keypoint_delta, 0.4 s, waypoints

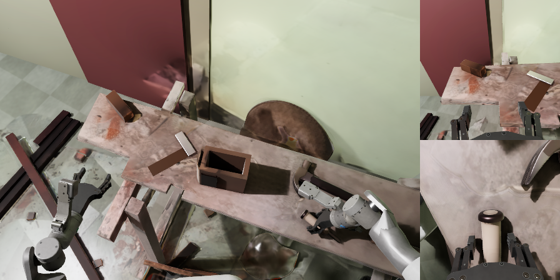R 350 1157 315, -20 97 17, 63 0 78, 49. L -329 987 408, 23 24 94, 97 1 -24, 72. Camera 1171, 1 88 47, 100 -1 0

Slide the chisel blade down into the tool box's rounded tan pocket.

R499503500504501503498501496
